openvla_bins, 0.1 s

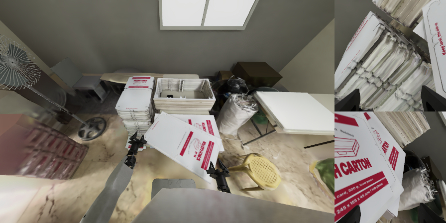R 337 351 655, 10 -60 79, 62 -59 -52, 62. L -229 191 776, 11 -67 74, 62 62 47, 62. Base. Camera 895, -1 -60 -80

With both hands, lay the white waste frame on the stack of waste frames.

127 136 123 132 132 121 175 127 131 126 133 126 136 174 128 128 128
